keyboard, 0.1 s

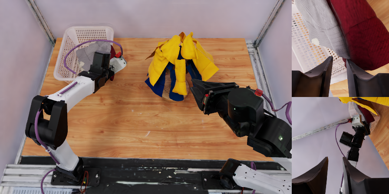R 139 571 365, -32 31 90, -7 94 -35, 25. L -245 839 614, -11 66 75, 53 67 -51, 24. Camera 962, -2 87 50, 100 2 0

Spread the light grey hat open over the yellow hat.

-
